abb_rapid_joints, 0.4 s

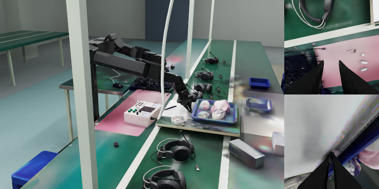R joints -78 -8 110 -23 -6 50 12, 661 -21 79, 46 -6 -88, 75 55 36, 10. L joints 30 -65 -39 114 66 28 -78, 380 354 158, 26 -5 -96, -17 -99 0, 40. Camera 954 -1725 812, -33 88 -34, 94 35 0
T_ROB_R: MoveAbsJ [-77.8,-8.1,110.5,-23.0,-5.9,50.3,11.8], vmax, fine, tool0;
T_ROB_R: g_MoveTo 9.8;
T_ROB_L: MoveAbsJ [30.0,-64.8,-39.1,114.0,66.0,27.8,-78.0], vmax, fine, tool0;
T_ROB_L: g_MoveTo 39.7;

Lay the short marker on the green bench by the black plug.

T_ROB_R: MoveAbsJ [-77.8,-8.1,110.5,-22.9,-5.9,50.3,12.1], vmax, fine, tool0;
T_ROB_R: g_MoveTo 4.2;
T_ROB_L: g_MoveTo 39.5;
